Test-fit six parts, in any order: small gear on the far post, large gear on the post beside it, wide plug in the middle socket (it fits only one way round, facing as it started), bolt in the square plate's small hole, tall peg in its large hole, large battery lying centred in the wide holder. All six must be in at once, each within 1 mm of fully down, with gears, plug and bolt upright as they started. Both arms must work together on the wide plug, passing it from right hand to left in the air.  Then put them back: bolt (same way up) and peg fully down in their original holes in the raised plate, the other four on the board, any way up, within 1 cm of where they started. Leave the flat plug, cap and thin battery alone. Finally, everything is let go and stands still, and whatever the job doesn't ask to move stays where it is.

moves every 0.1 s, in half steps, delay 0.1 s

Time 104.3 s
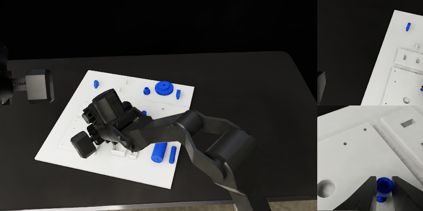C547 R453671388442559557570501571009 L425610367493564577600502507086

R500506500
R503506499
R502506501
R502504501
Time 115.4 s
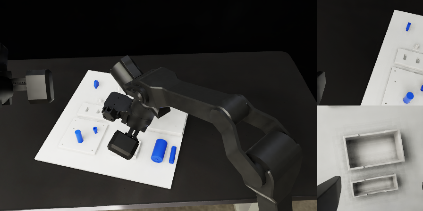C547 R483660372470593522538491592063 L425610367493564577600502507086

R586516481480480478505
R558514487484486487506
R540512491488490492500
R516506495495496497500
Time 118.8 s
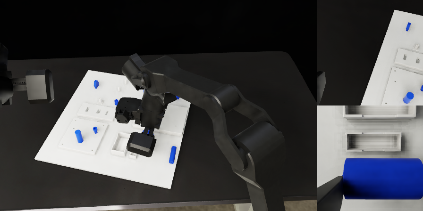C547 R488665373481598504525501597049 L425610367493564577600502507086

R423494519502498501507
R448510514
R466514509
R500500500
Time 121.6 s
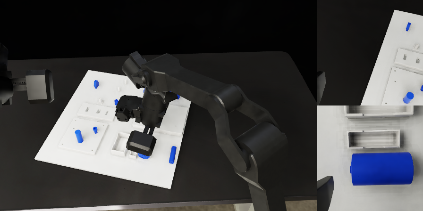C547 R491665372481598505527500596072 L425610367493564577600502507086

R501538503500496500495
R501534503500498500495
R502522501500498500495
R502514501
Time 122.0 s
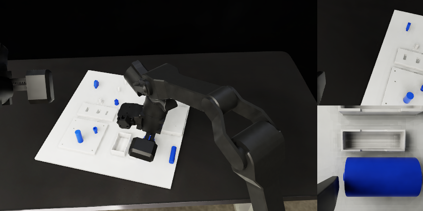C547 R491671372480598505525500597065 L425610367493564577600502507086

R500504500500500500489
R500502500500500500490
hold
hold
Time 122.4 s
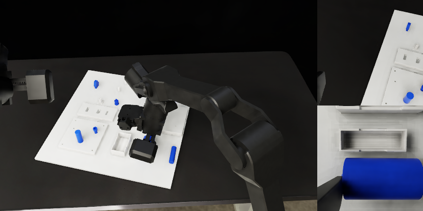C547 R491672372480598505525500597057 L425610367493564577600502507086

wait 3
R500500500
R500490500500500500494
R500482500500500500494
R487470503500500500494
R475460505500500500505
R454460510
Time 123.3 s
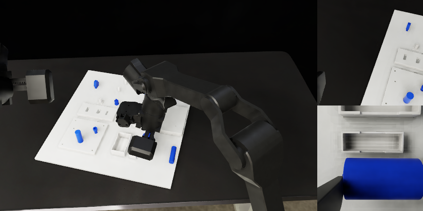C547 R489667373480598504524501597056 L425610367493564577600502507086

R439464514
R436482515
R439494514502500501500
R459506510
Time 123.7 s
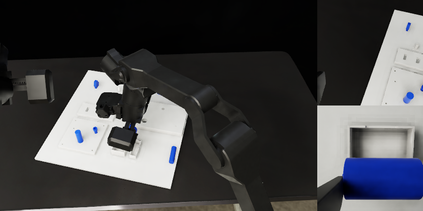C547 R476664375481598504524501597056 L425610367493564577600502507086

R474510507
R489508503
R496504503
hold
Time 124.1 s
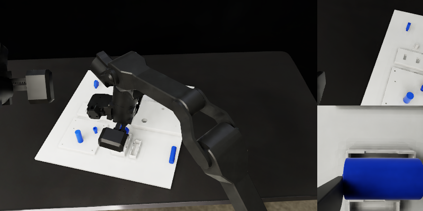C547 R473666376481598504524500597056 L425610367493564577600502507086

hold
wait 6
R500502500
R501504503
R500506500
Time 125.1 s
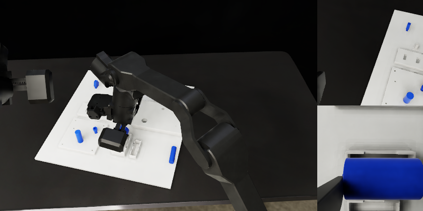C547 R473666376481598505524500597056 L425610367493564577600502507086

R502506501499500502500
R502514501
R500518500
R499516502
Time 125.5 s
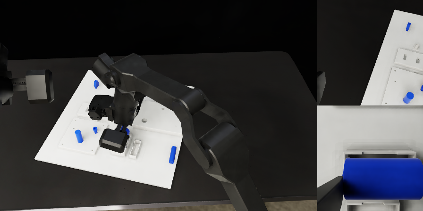C547 R473668377480598504525501597056 L425610367493564577600502507086

R498514499
R500510500
R500510500
R500506500
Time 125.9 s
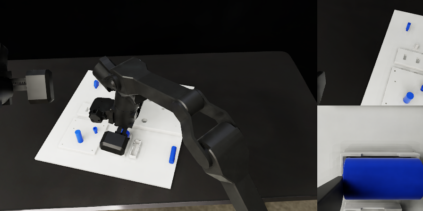C547 R473671377480598504525501597056 L425610367493564577600502507086

R501508498
R500504500
hold
hold
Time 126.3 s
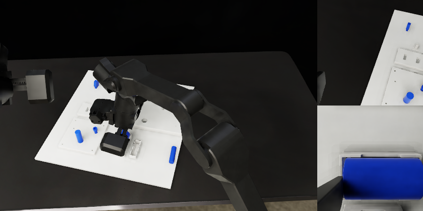C547 R473671377480598505525501597056 L425610367493564577600502507086

hold
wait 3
R501502498
R500506500
R501508498
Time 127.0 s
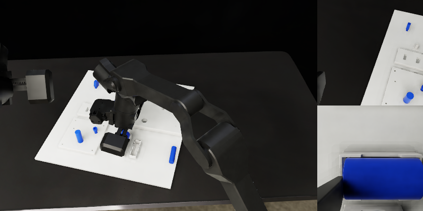C547 R473672376480598504524501597056 L425610367493564577600502507086

R500504500
R500504500503500499514
R500500500503500499511
R500500500500500500505
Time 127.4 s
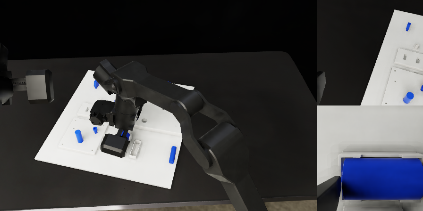C547 R473673376480598505524500597070 L425610367493564577600502507086

hold
hold
hold
hold
